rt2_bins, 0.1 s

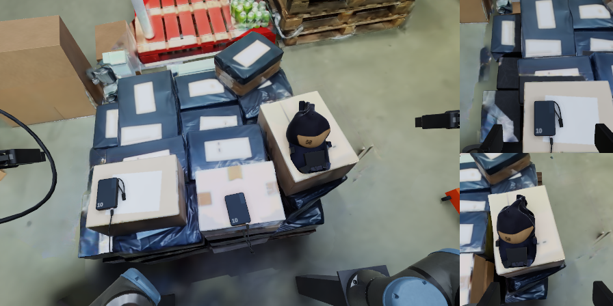R 367 -461 699, 49 0 -87, -1 -100 -1, 88. L 395 444 669, 44 -3 -90, 2 -100 5, 87. Camera 125 25 1161, 43 -5 -90, -12 -99 0

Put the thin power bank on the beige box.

0 128 128 128 128 128 128 0 138 112 117 122 134 128 2
